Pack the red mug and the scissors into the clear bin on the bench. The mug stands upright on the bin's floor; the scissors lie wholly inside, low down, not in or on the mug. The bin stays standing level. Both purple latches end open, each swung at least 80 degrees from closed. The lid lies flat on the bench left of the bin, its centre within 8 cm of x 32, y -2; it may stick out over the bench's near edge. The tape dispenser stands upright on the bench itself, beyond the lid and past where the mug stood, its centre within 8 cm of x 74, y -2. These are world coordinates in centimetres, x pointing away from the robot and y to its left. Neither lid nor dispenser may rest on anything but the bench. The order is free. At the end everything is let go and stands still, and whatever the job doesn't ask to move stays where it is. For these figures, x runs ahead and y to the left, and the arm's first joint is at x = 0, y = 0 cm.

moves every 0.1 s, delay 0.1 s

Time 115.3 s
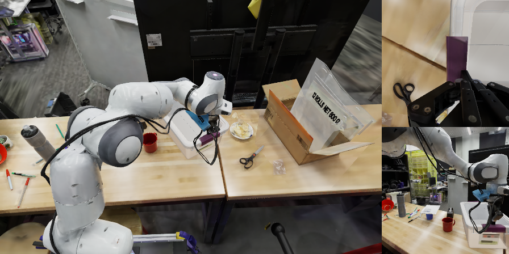C548 R525703417500600501446499584000e447601332

R498502497
R498502497
R498502497
R498502497
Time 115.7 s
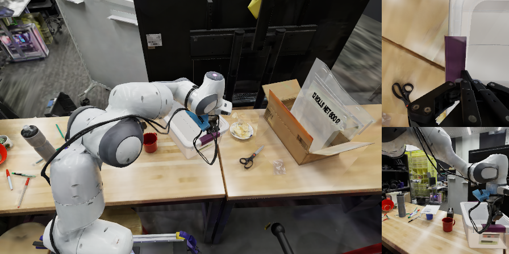C548 R525703418500600502446499584000e447601332

R498502497
R498502497
R499502497
R499502497
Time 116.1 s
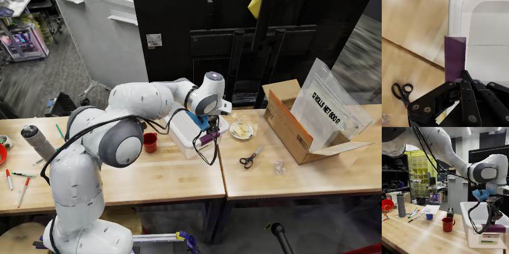C548 R524703417500600502446498584000e447600331

R500502497
R502502493
R505501489
R507501485
R510500481
R512500479
R514500478
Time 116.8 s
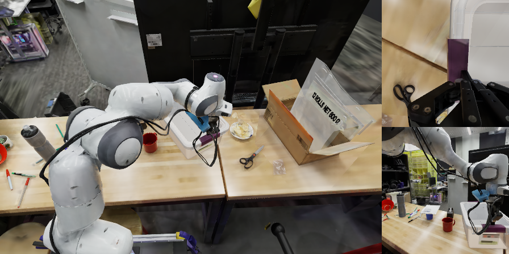C548 R525703416499600502447498585000e447600330

R515501478
R515501479
R515502480
R515504481
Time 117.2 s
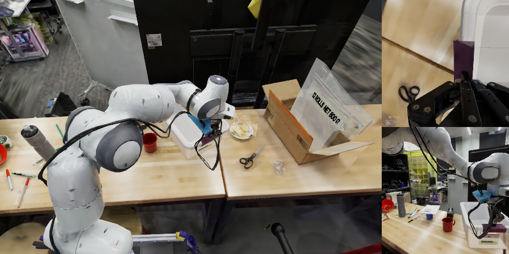C548 R526703411498600502447497585000e448599328

R515509483498500498500
R514515485498500498500
R513520486497499498500
R512526487497499498500
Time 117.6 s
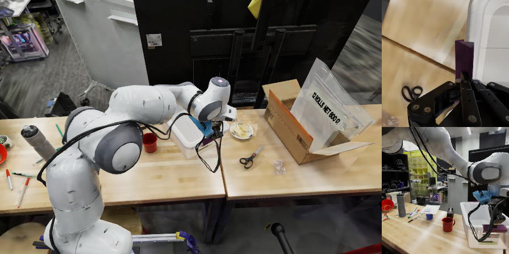C548 R528703410499600503447497585000e448598327

R512525487497499498500
R512525487497499499500
R512525488496499499500
R512525488496499499500
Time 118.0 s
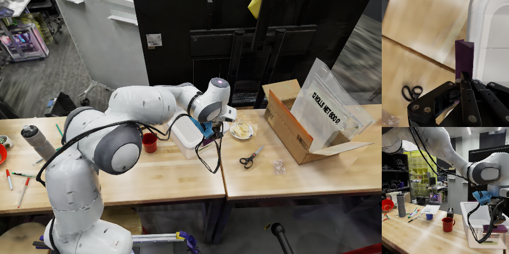C548 R528703409499600504447496585000e448598326

R511525489496500499500
R511524489496500499500
R511524489496500499500
R511524489496500499500
R511524489496500499500
R511524489496500499500
R511524489496500499500
R511524489496500499500
R511524489496500499500
R500500500500500500500
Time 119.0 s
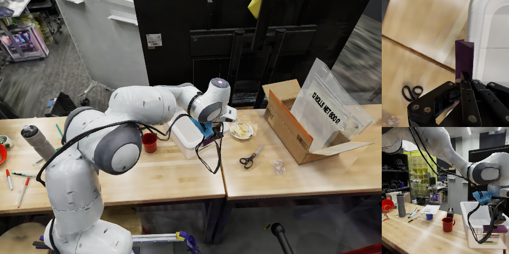C548 R528703409499600504447496585000e448598326

hold
hold
R502501499
R502501499
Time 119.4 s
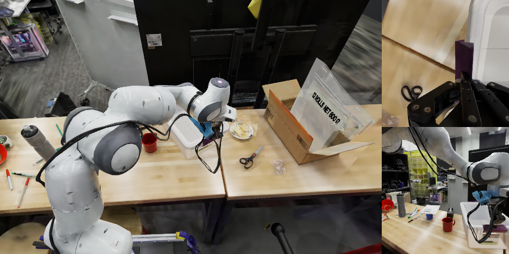C548 R527703409499600504447496585000e448598326

R504502496497500499500
R507502494495500499500
R509502491495500499500
R511502487495500499500
R512505486495500499500
R512507485495500499500
R512509489496500499500
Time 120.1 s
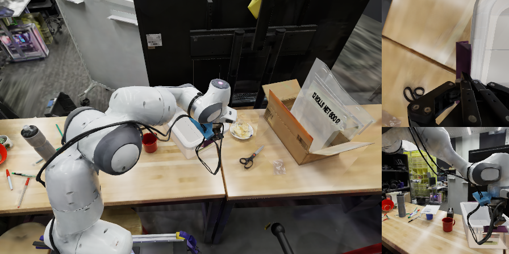C548 R528704407499600502448497585000e448598326

R512509494
R512509498
R512510500
R512506501
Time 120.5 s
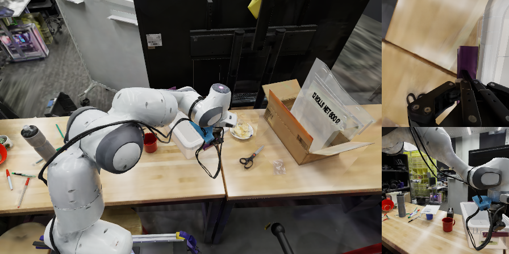C548 R528709404498600499448499586000e449599328

R511501503
R511496505
R510495505
R510494505
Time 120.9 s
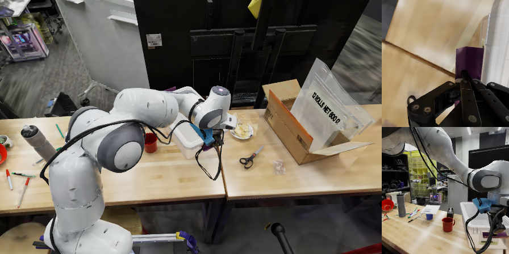C548 R529711403498600499448500586000e449599328

R510495505
R509495505
R506495505
R504496505
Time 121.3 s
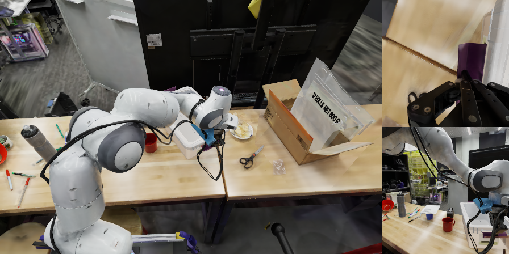C548 R531711404500600500448500585000e449599329

R501498503
hold
R498500499
R497500499
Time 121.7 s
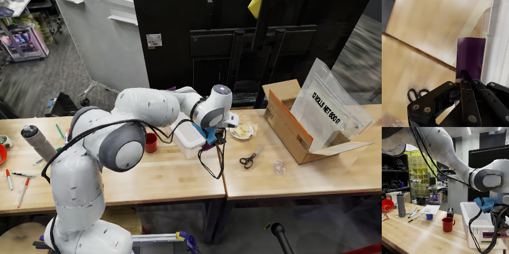C548 R532710405501600500447500585000e450600329

R497499499
R497499499
R497499499
R497499499
R498499499
R498499500
hold
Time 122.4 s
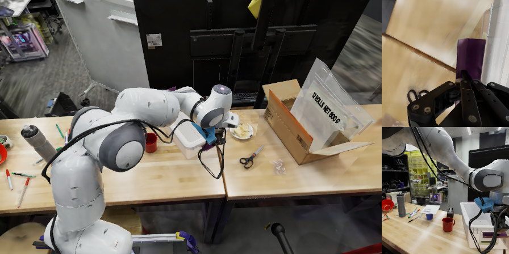C548 R531710405500600499447501585000e450600329

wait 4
R500489499
R500479499
R499463500500500500540
R498451500500500500540
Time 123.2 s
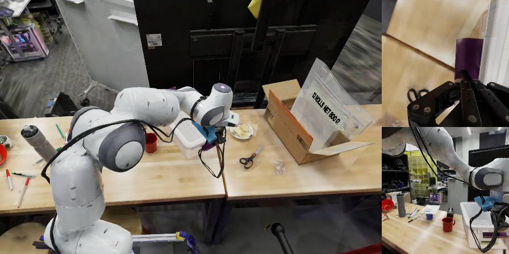C548 R531708405499600499447500585002e449600329

R492457508500500499540
R487468516500501499533
R484488521500501499523
R484504523499501499513
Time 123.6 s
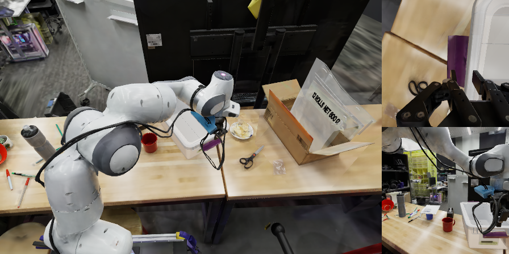C548 R529695408499600501446499584038e448598326

R490517516
R496525510
R502526506
R505524505
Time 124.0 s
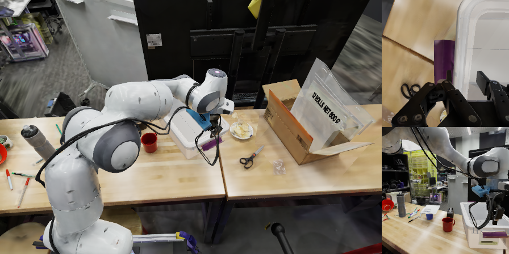C548 R525698412498600499446500584046e447598328

R505520506
R504517506502502498500
R503512506503502499500
R503509506503502499500
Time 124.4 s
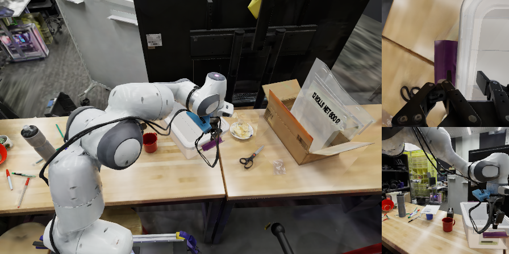C548 R525702412499600497446502584046e448600330

R502507506503502499500
R502507506503502499500
R502506506503501499460
R502506506503501499460
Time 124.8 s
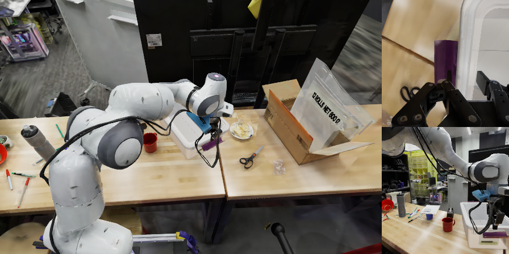C548 R525703412499600497446502584045e448600330

R501506504503501499460
R500505502502501500468
R500505501502501500473
R499505500501501500473
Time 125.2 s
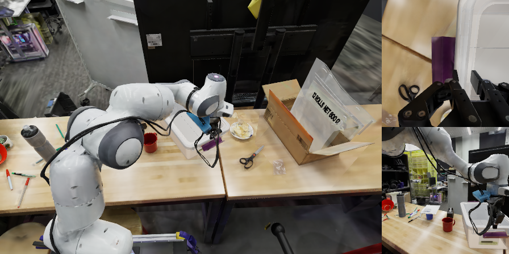C548 R526703413500600499447501585028e448600330

R499505499501501500473
R498505499
R498505499
R498505499
R498505499
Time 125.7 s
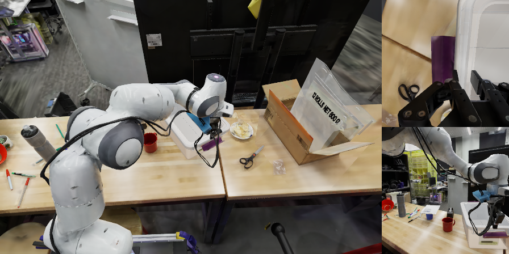C548 R526703414501600500447501585028e448600330

R498499499
R498494499
R498488499
R498482499
R498469499
R498456499
R498450499
